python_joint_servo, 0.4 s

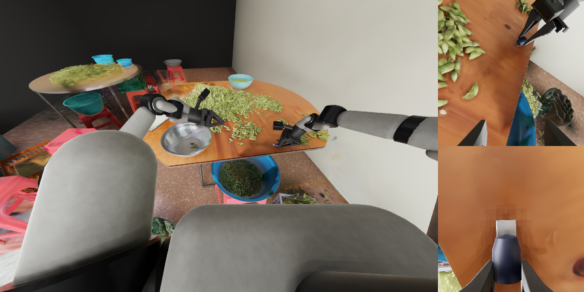R joints -53 65 -59 -97 19 25 -55, 508 -261 15, 11 33 -94, 96 -27 2, 17. L joints -18 45 -5 -124 68 64 -35, 498 55 163, 16 -91 -39, -77 -36 53, 37. Torso joints 513. Base. Camera 63 60 468, 70 0 -72, 0 -100 0
right.servo_j([-0.923, 1.131, -1.028, -1.699, 0.331, 0.429, -0.954])
right.gripper.move(0.017)
left.servo_j([-0.322, 0.783, -0.090, -2.161, 1.185, 1.114, -0.603])
left.gripper.move(0.037)
torso.move(0.513)
base.move(0.000, 0.000, 0.000)

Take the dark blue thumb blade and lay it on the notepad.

right.servo_j([-0.955, 1.153, -1.031, -1.728, 0.354, 0.453, -0.981])
right.gripper.move(0.013)
